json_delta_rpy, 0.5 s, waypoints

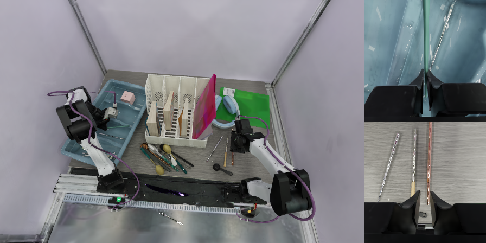R 217 -259 60, 39 0 -92, -6 -100 -3, 20. L 294 439 54, -9 -48 -87, -97 -14 17, 4. Camera -185 -2 978, 51 2 -86, 7 -100 2

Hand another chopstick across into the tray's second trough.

{"right": {"position": {"x": 15.1, "y": -4.3, "z": -16.8}, "rotation": {"roll": -1.7, "pitch": -0.7, "yaw": 0.6}}, "left": {"position": {"x": -19.7, "y": 0.2, "z": -25.1}, "rotation": {"roll": -0.4, "pitch": 6.0, "yaw": -2.2}, "grip": 0.00}}
